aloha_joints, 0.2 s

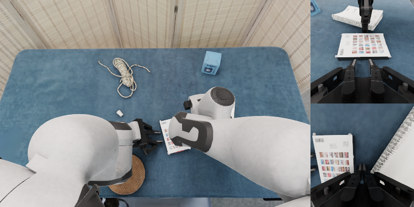R joints 15 21 -1 -138 19 157 -67, 468 -128 26, -5 11 -99, 31 -94 -12, 1. L joints -30 24 12 -141 -112 135 114, 435 15 24, 22 -71 -67, -95 -30 0, 28. Camera 226 0 867, 40 4 -92, 7 -100 -1
[-0.529, 0.420, 0.214, -2.464, -1.957, 2.356, 1.981, 0.33, 0.261, 0.370, -0.016, -2.409, 0.336, 2.740, -1.163, 0.01]

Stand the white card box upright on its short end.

[-0.541, 0.430, 0.198, -2.448, -1.979, 2.375, 1.972, 0.33, 0.231, 0.405, 0.011, -2.378, 0.372, 2.748, -1.205, 0.00]
